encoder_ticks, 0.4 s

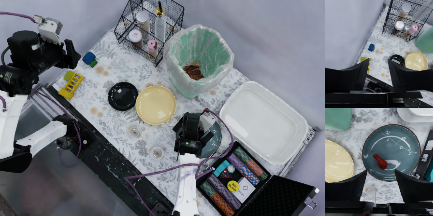R joints 32 100 69 -32 14 30, 346 -120 79, 50 1 -87, -1 -100 -2, 91. L joints 24 56 72 -51 1 -1, 247 411 300, 75 33 -57, 40 -91 1, 59. Camera 188 -95 963, 18 16 -97, 66 -75 0
2413,3187,2835,1683,2209,2386,91,2318,2688,2871,1462,2054,2040,59

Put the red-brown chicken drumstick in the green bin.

2413,3189,2831,1680,2215,2378,92,2318,2688,2871,1462,2054,2040,59
